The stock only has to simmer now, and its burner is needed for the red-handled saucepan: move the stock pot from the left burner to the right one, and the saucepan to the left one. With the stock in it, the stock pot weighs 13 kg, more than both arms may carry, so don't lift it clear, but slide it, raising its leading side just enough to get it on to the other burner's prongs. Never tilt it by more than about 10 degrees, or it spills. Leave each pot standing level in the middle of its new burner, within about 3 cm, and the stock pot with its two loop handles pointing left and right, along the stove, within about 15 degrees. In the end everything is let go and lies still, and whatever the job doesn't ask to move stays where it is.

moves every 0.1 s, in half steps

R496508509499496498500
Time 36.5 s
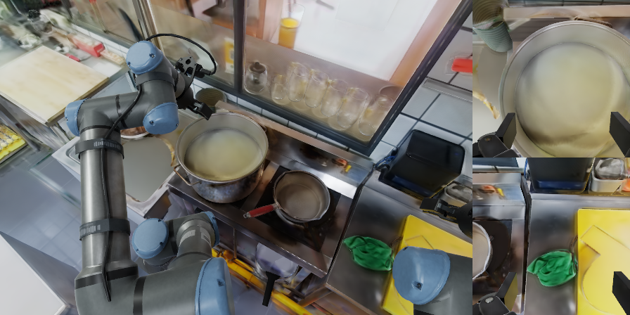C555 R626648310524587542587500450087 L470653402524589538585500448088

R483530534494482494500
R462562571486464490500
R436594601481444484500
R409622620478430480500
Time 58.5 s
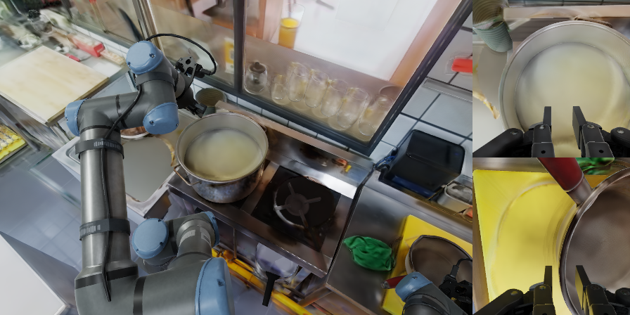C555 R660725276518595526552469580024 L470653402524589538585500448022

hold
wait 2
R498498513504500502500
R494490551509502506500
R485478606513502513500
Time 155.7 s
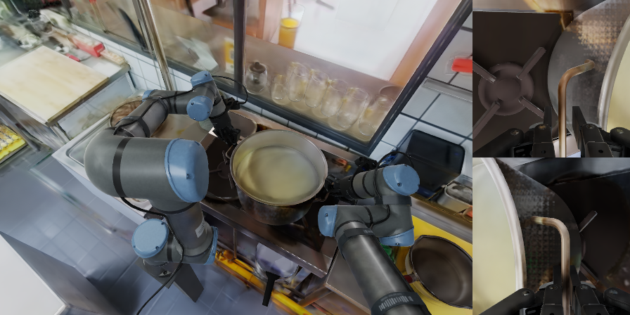C555 R581705358475589538576542451009 L499711412536591477576458450022

R502506496
R504506495
R504508495
R506508494 L502498499
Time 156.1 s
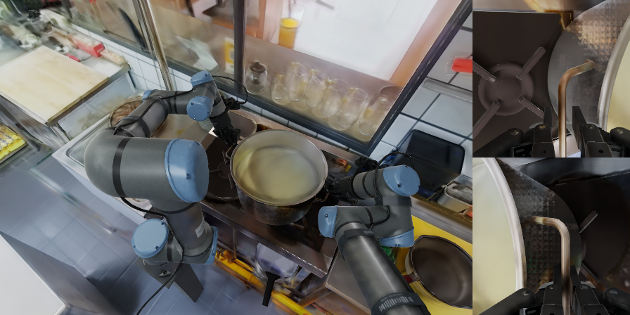C555 R581705358474589538577543452009 L499711412536591477576458450022

R507510493 L502496499
R509510492 L503494498
R509510492 L502494496
R507510493 L502494496
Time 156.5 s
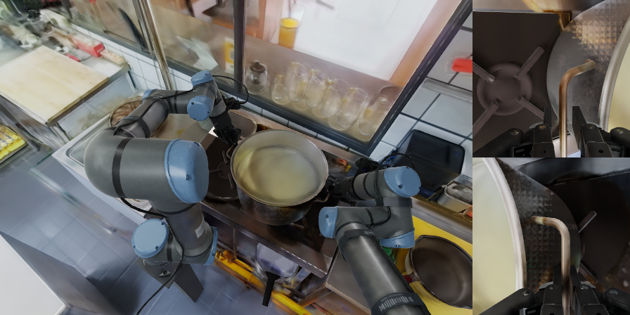C555 R582706358474589538577543452009 L499710412536591477576458450022

R507510493 L502494496
R508510495 L503494498
R510510494 L503492498
R510510494 L503492498
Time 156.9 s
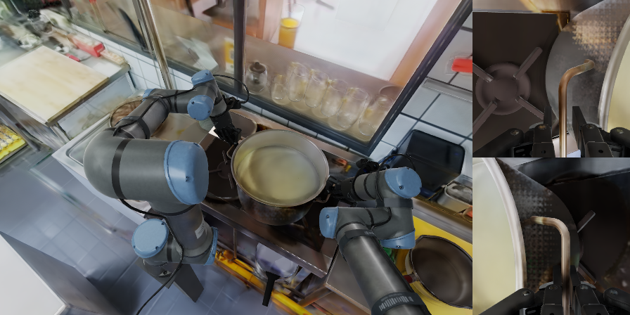C555 R582706357474589538576543452009 L500709411536591477576458450022

R510512494 L503492498
R508510495 L503494498
R508510495 L503494498
R506508494 L502494496
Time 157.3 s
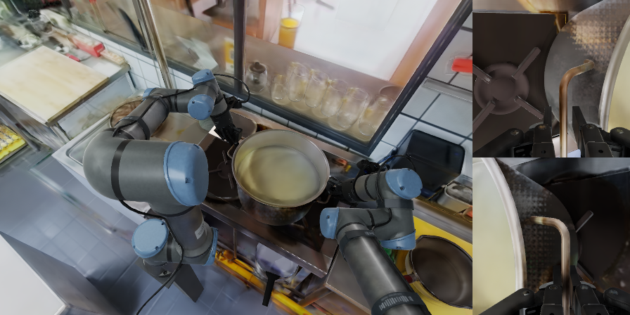C555 R583707357474589538576543452009 L501709411536591477576458450022

R507508493 L502494496
R507510493 L502494499
R507510493 L502496499
R508508495 L502496499
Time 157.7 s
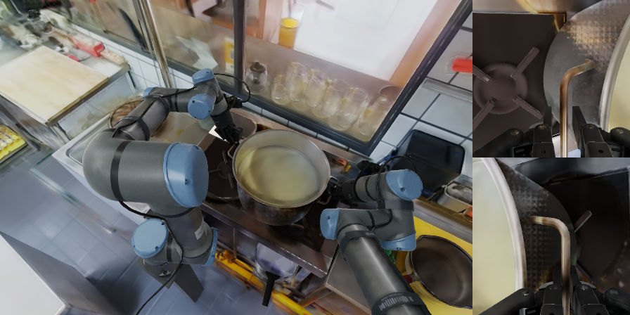C555 R583708357474589538576543452009 L501708411536591477576458450022

R508508495 L502496496
R508508495 L502496496
R507508496 L503494498
R507508496 L503494498
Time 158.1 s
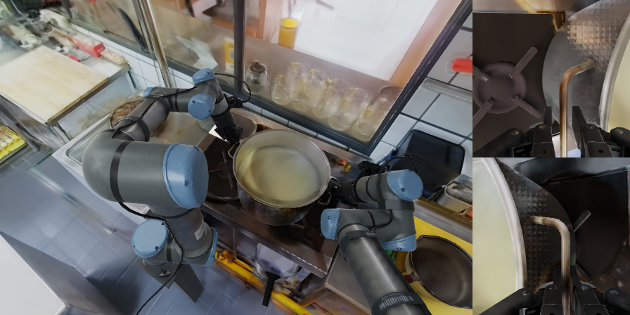C555 R584708356474589538577543452009 L501707410536591477576458450022

R507508496 L502494499
R508508495 L502496499
R508508495 L502496499
R507508496 L502496499
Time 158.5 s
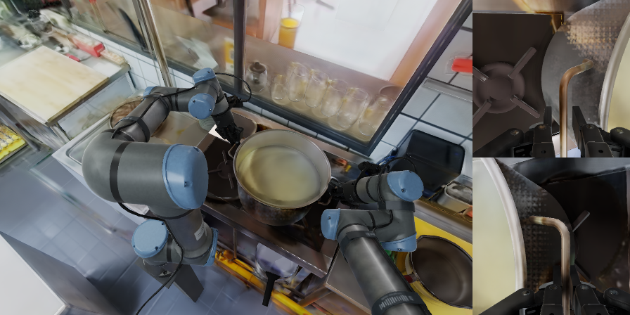C555 R584708356474589538577543452009 L502707410536591477576458450022

R507506496
R505506497
R505506497
R505506497
R505506497
R505504497
R505504497
R505506497
R505506497
R505504497
R505504497
R505504497
R505506497 L502500499500500500494
R505504497 L503500498500500500494
R505504497 L503500498500500500495
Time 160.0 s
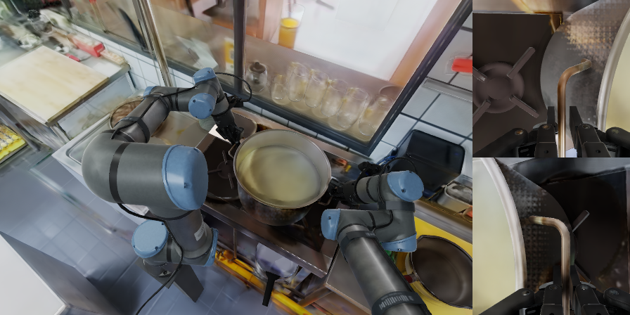C555 R584709356474589538577543452009 L502706410536591477576458450016

R505506497 L503500498
R505504497
R505502497 L503502498
R503500498
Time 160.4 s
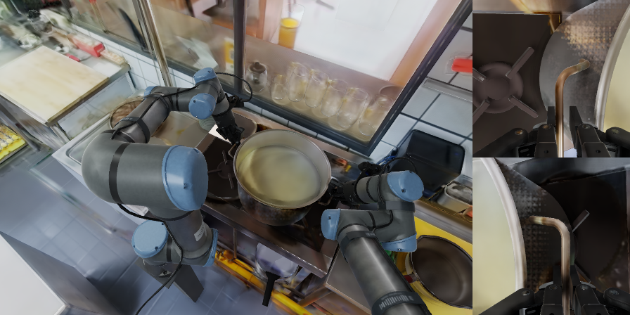C555 R584709356474589538577543452009 L503706410536591478576458450016

R504500500 L503502498
R504498500 L502502496
R506498501 L502502496
R506498501 L502502496
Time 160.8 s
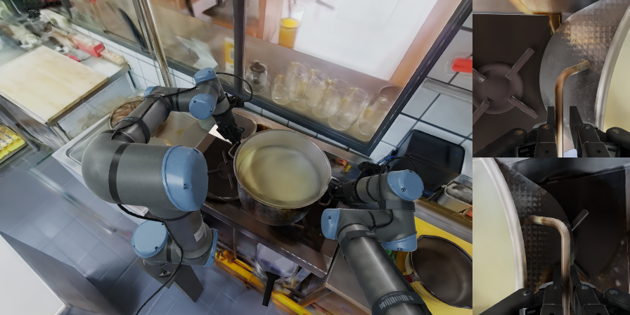C555 R584709356474589537576542451009 L503706410535591478576458450016

R507498500 L504502495
R507498500 L504502495
R508498497 L506502494
R508496497 L506502494
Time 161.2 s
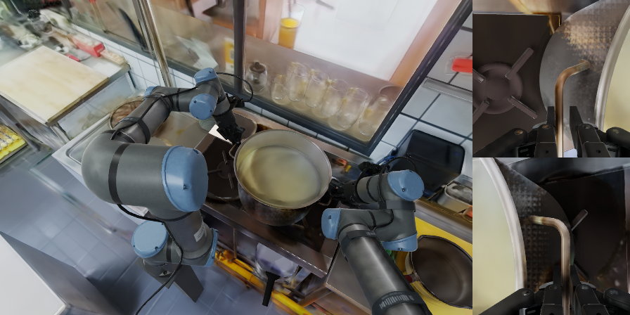C555 R585709356474589537577542451009 L503706409535591478576458450016

R510496496 L507502493
R508498497 L506502494
R509498499 L506500494
R509498499 L506500494
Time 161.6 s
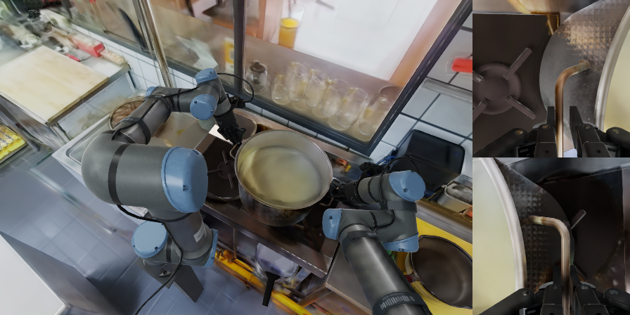C555 R586709355474589537577542451009 L504706409535591478576458450016

R511496498 L507502493
R508496497 L506502494
R500500500 L500500500
hold
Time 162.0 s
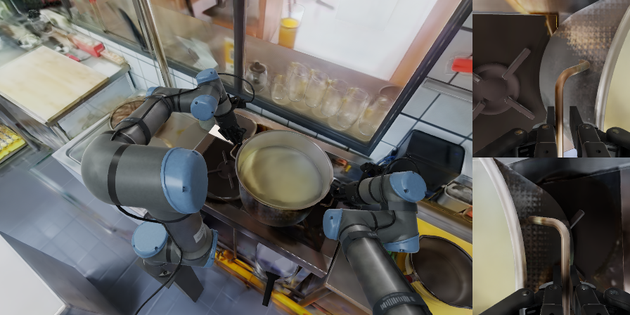C555 R586709355475589537576542451009 L504706409535591478576458450016

hold
hold
hold
R501500502500500500523
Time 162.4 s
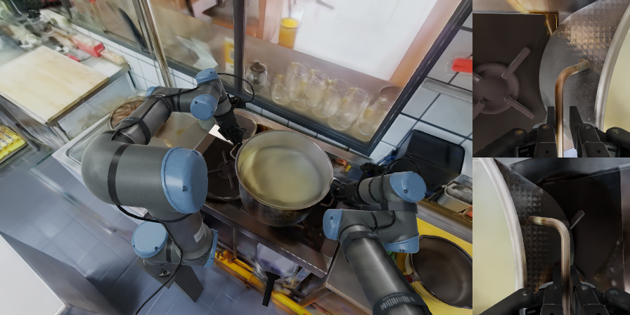C555 R586709355475589537576542451009 L504706409535591478576458450016

R501500502500500500523
R501500502500500500523
R500498500500500500513
hold
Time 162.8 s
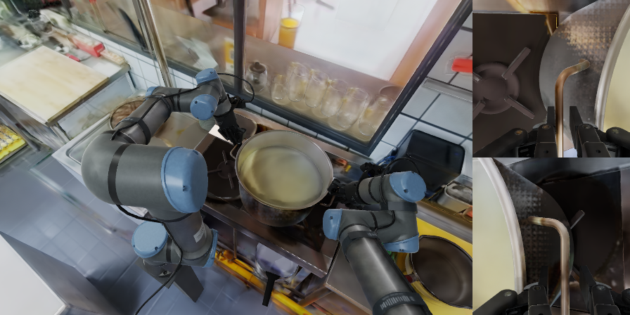C555 R586709355475589537576542451032 L504706409535591477576458450016

hold
hold
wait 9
R499502503500500500468
R499504503500500500468
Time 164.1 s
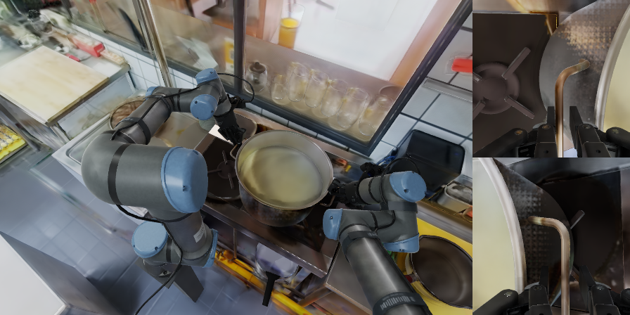C555 R586709355475589537576542451023 L504706409535591477576458450016

R499504503500500500469
R500504500500500500484
R500502500500500500491
R500502500500500500491
R500502500500500500491
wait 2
R498502501 L500502500
R497500502 L500504500
R497500502 L498504501
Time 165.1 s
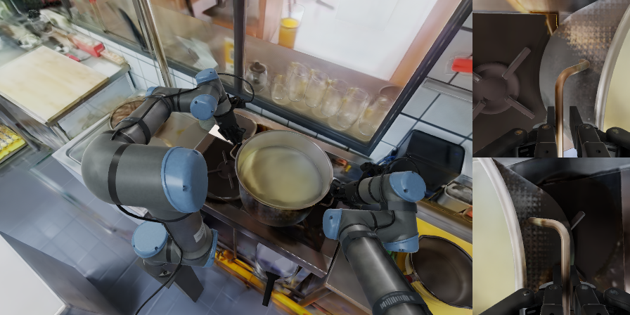C555 R586709356475589537576542451009 L504706409536591477576458450016

R494498501 L497506502
R494498501 L497506502
R494496501 L497508502
R497498502 L498506501
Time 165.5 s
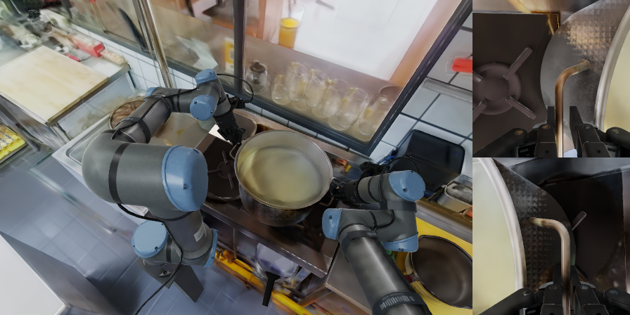C555 R585708356475589538576542451009 L504707409536591477576458450016

R497498502 L498506501
R498498501
hold
R500498500
R501498502 L501502497
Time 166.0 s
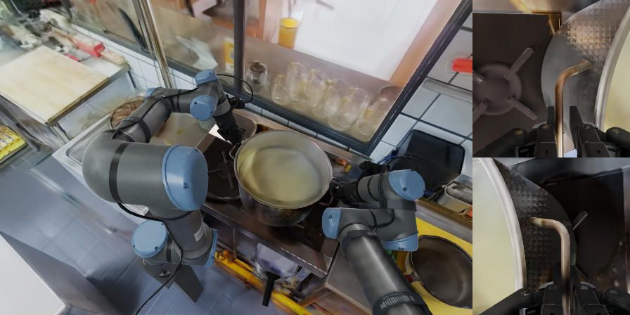C555 R585708356475589537576542451009 L503707409536591478576458450016

L501502497
R503498501 L502502496
L502502496
R504498500 L504502495
R504498500 L506502494
R506498499 L506502494
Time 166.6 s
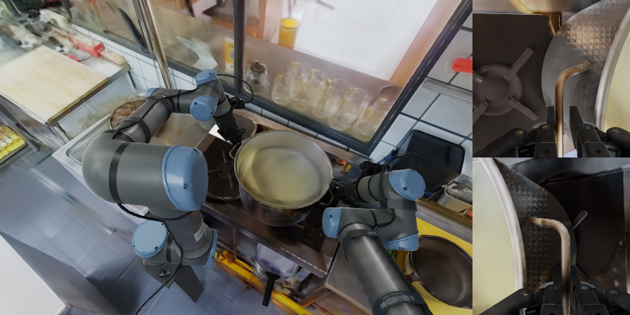C555 R585708356474589537576542451009 L504708409536591478576458450016

R506496499 L506502494
R506496499 L506502494
R506496499 L506502494
R508496497 L506502494
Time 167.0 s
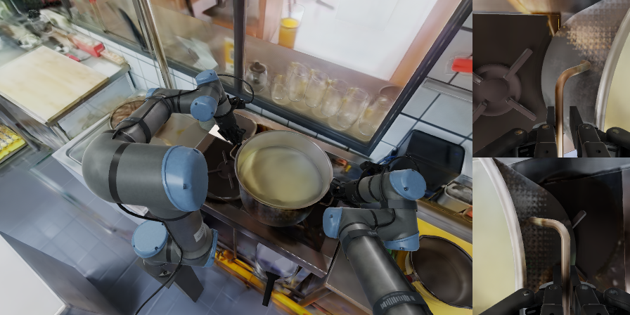C555 R586708356474589537576542451009 L504708409536591478576458450016

R508494497 L507502493
R508494497 L507502493
R508494497 L506502494
R508494497 L505502492
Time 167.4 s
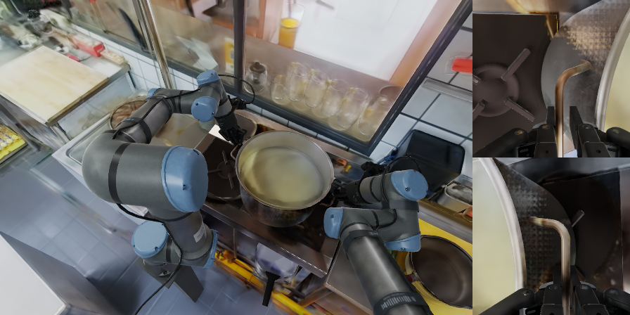C555 R586708355474589537577542451009 L505708409536591478576458450016

R508494497 L505500492
R500500500 L500500500
R500500500500500500491 L500500500
R490502506 L491500508
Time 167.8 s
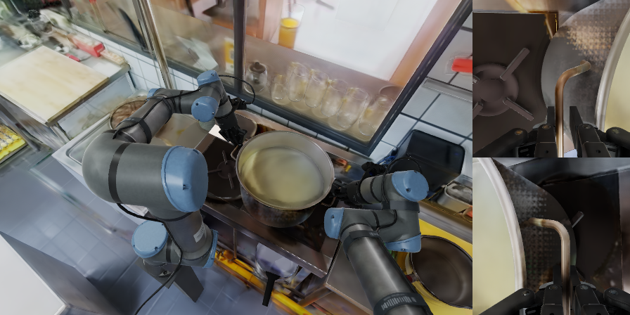C555 R587708355475589537576542451009 L505708408536591477576458451016

R481504507 L493500507
R482504509 L493500504
R487508501
R489508505
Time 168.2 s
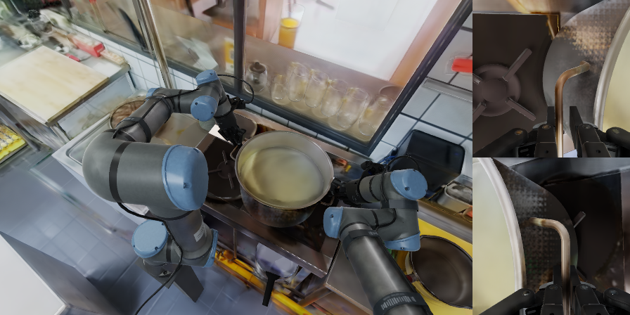C555 R586707356475589537576542451009 L504708409536591477576458450016

R488508503
R488508503497500499523
R488510507499500498523
R487510501497500499523
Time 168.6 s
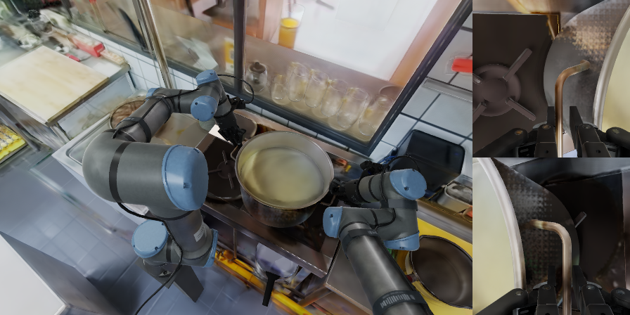C555 R586708356475589537577542451024 L504708409536591477576458450016

R488504500497500499514
R500500500
R500500500
R502498499
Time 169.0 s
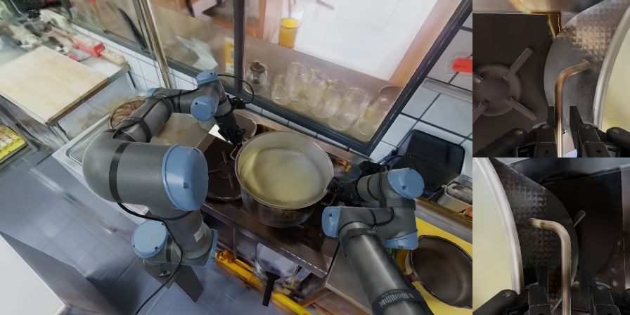C555 R586709356475590536577541451031 L504708409535591477576458450016

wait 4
R502500499
hold
R503502498 L503498498
R505502497 L505498497
R508504495 L505496497
R507504493 L504496495
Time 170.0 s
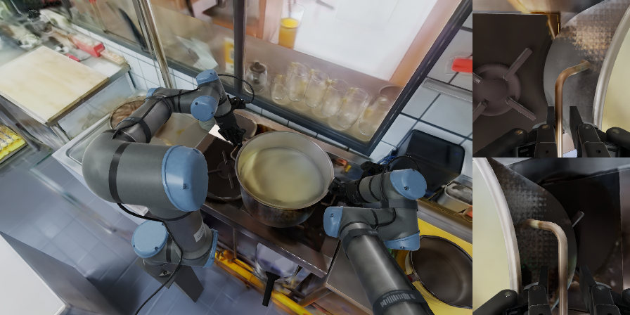C555 R587708356475590536577541451032 L504707409535591478576458450016

R507504493 L506498494
R506504494 L506498494
R504504495 L504500495
R504504495 L504500495
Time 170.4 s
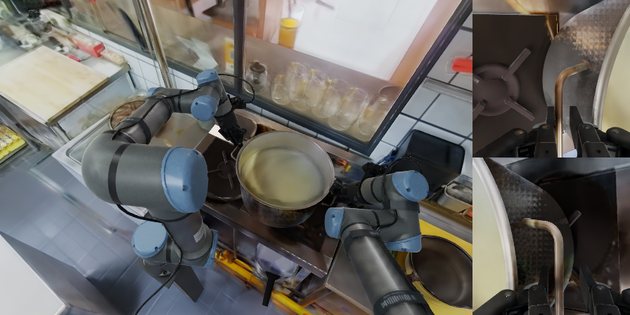C555 R588709355475590536577541451032 L505707409535591478576458450016

R504502495 L504500495
R504504495 L506500494
R504504495 L506500494
R504504495 L506500494
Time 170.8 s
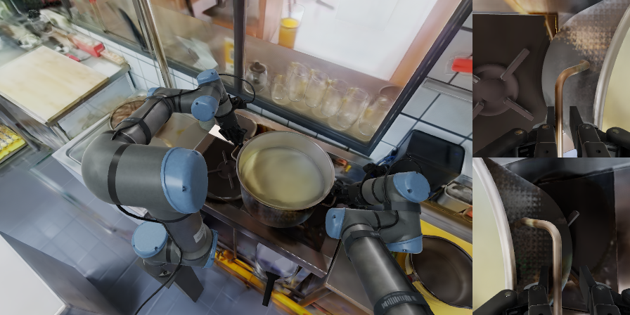C555 R588709354475590536577541451032 L505707408536591478576458450016

R504504495 L504500495
R502502496 L504500495
R503502498 L504500495
R505502497 L504500495
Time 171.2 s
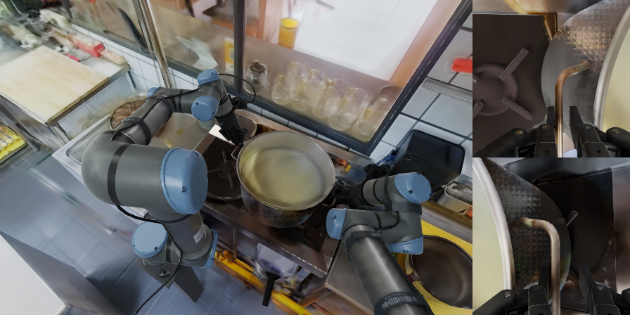C555 R589709354475590536577541451032 L506706408536591478576458450016

R504504495 L504498495
R502504496 L504500495
R502504496 L504500495
R505502497 L504500495
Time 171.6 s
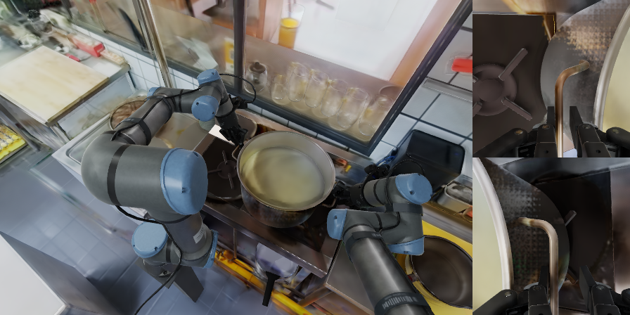C555 R590710353475590536577541451032 L506706408536591478576458450016

R505502497 L504500495
R502502496 L504500495
R501502497 L502500496
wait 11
R500502500 L502502496
R502502499 L502502496
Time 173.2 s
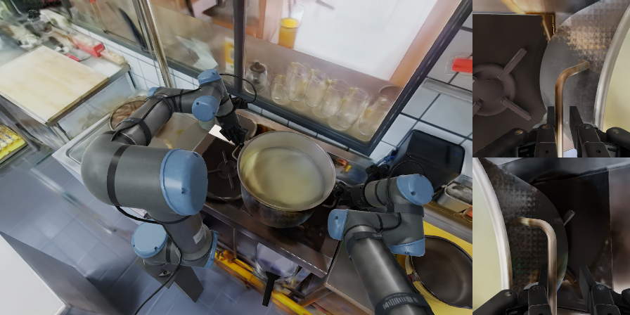C555 R590710353475590536577541451032 L506706408536591478576458450016

R502502499 L502500496
R503502498 L502500496
L502500496
hold
R502500499
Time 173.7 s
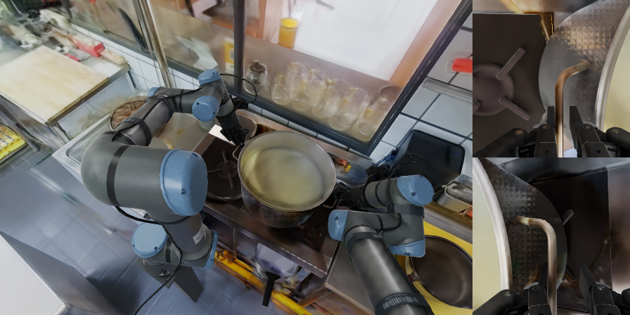C555 R590710352475590536577541451032 L507706407536591478576458450016

L501502497
R503500498 L502502496
R503500498 L502502496
R505500497 L504502495
R506500499 L504502495
R508500497 L504502495
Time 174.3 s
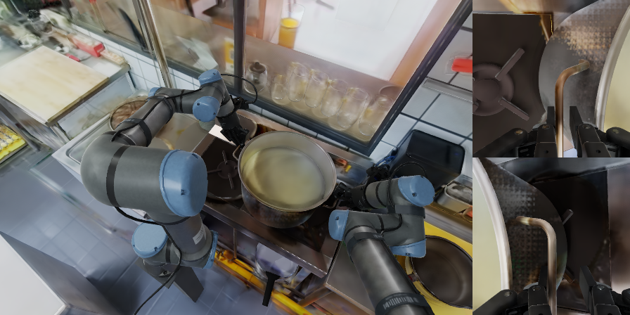C555 R591710352474590536577542451032 L507706407536591478576458450016

R506500499 L504502495
R506500499 L504500495
R507500496 L505500497
R507500496 L505500497
R507500496 L505500497
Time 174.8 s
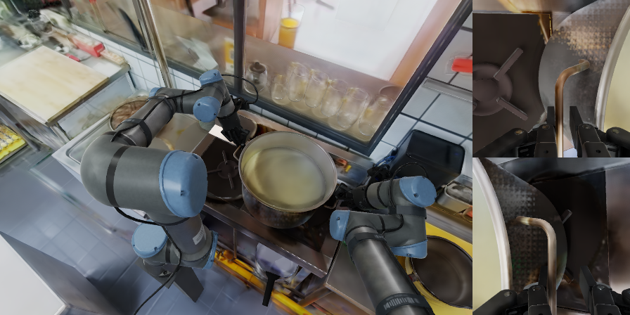C555 R591710352474590536577542451032 L508706407535591478576458450016

R506502499 L505500497
R508502497 L505500497
R508502497 L505500497
R507502496 L505500497
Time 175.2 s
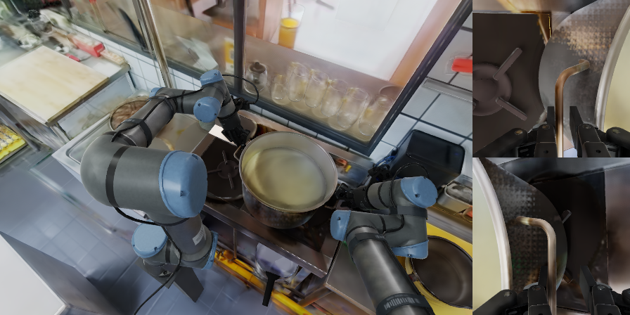C555 R592710352474589536577542451032 L508706406535591478576458450016

R507502496 L505500497
R507502496 L507500496
R507502496 L507502496
R507502496 L507502496
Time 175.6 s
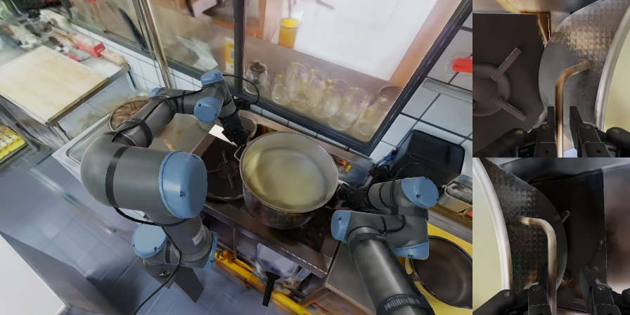C555 R592710351474589536577542451032 L508706406535591478576458450016

R507502496 L505500497
R507502496 L506500494
R507502496 L506500494
R507502496 L506500494
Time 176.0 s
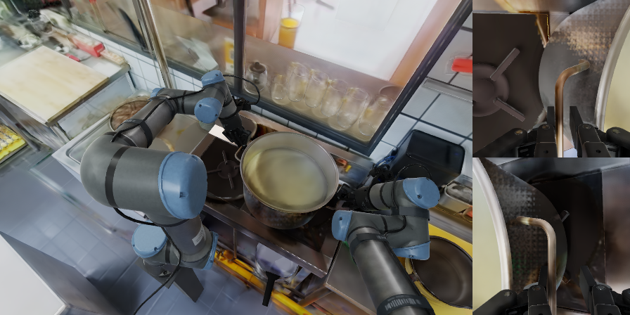C555 R593710351474589536577542451032 L509706406535591478576458450016

R507502496 L505500497
R507502496 L505500497
R507502496 L507500496
R507502496 L507500496
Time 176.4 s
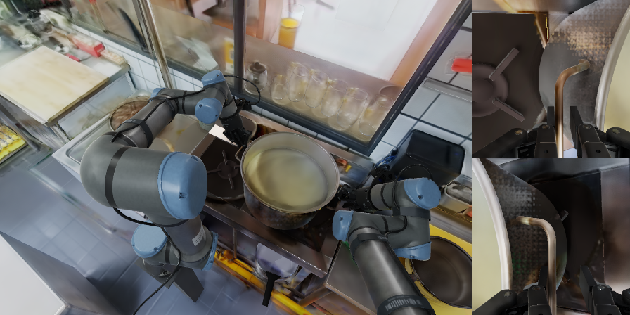C555 R593710351474589536577542451032 L509706405535591478576458450016

R507504496 L507500496
R505504497 L505500497
R507504496 L507500496
R507504496 L507500496
R507504496 L507500496
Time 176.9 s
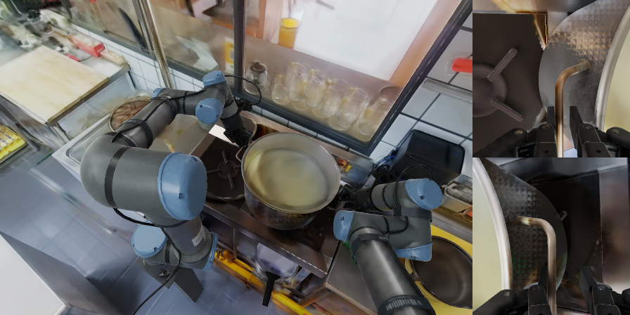C555 R594710350474589537577542451032 L510706405535591478576458450016

R507504496 L506500494
R507504496 L506500494
R507504496 L506500494
R507504496 L507500496
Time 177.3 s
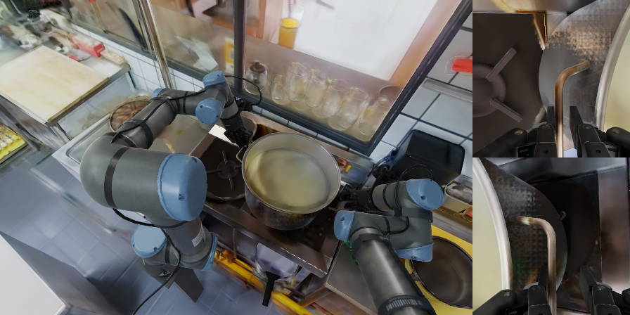C555 R595710350474589537577542451032 L510706405535591478576458450016

R506504494 L507500496
R506504494 L507500496
R506504494 L507500496
R507504496 L507500496
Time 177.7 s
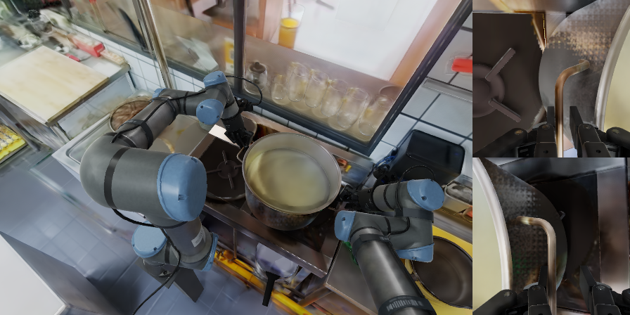C555 R595710350474589537577542451032 L511706405535591478576458450016

R507504496 L508500495
R507504496 L507500496
R507504496 L507500496
R507504496 L507500496
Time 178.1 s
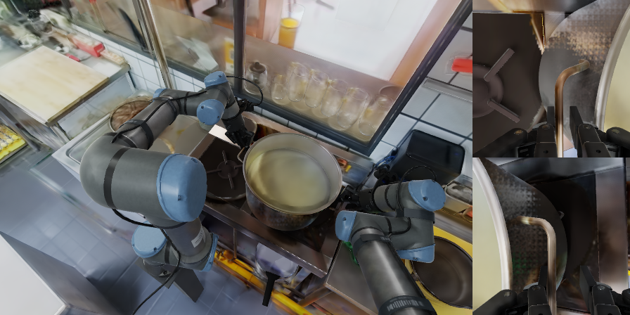C555 R596710349474589537577542451032 L512706404535591478576458450016

R507504496 L507500496
R507504496 L507500496
R506504494 L507500496
R506504494 L507500496
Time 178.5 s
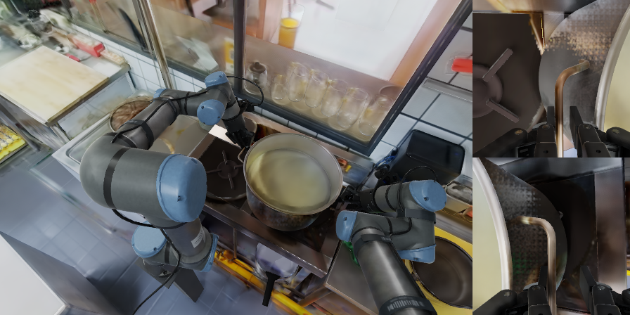C555 R596710349474589537577542451032 L512706404535591478576458450016

R506504494 L508500495
R507504496 L507500496
R507504496 L507500496
R507504496 L506500494
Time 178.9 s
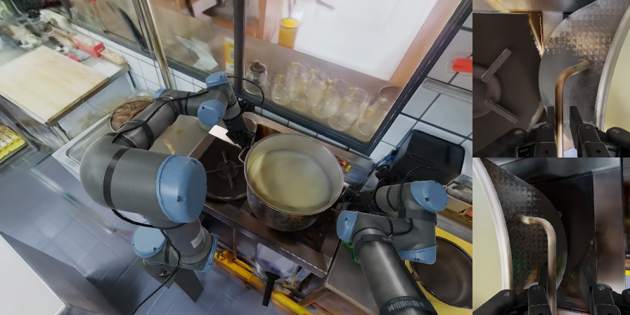C555 R597710349474589537577542451032 L512706404535591478576458450016

R507504496 L506500494
R507504496 L507500496
R504504495 L505500497
R502504496 L505500497
R502504496 L503500498
R503504498 L503500498
R503504498 L503500498
R502504496 L503500498
R502504496 L503500498
R502504496 L503500498
R503504498 L503500498
R503504498 L503500498
R503504498 L503500498
R503504498 L503500498
R503504498 L505500497
R504504495 L505500497
R506504494 L507500496
R507504496 L507500496
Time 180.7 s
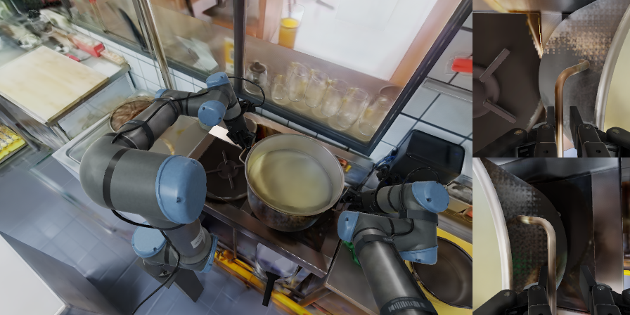C555 R597710348474589537577542451032 L513706403535591478576458450016

R507504496 L508500495
R507504496 L508500495
R508504495 L508500495
R508504495 L508500495
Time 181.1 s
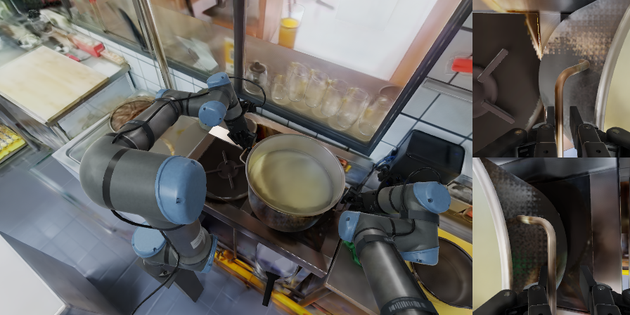C555 R598710348474589537577542451032 L514706403535591478576458450016

R508504495 L508500495
R508504495 L508500495
R507504493 L508500495
R507504493 L508500495
